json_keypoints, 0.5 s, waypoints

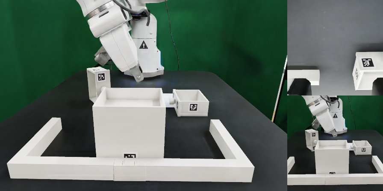R 471 -25 133, -2 46 -89, -100 -2 2, 40. Camera 949 -24 244, -94 2 -33, 2 100 1
{"arm": {"points": [474.0, -79.4, 239.4, 501.0, -24.2, 132.0, 441.2, -25.2, 133.2]}}

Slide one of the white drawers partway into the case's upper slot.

{"arm": {"points": [384.4, -5.6, 235.3, 414.1, 31.5, 121.1, 354.0, 32.3, 121.6]}}
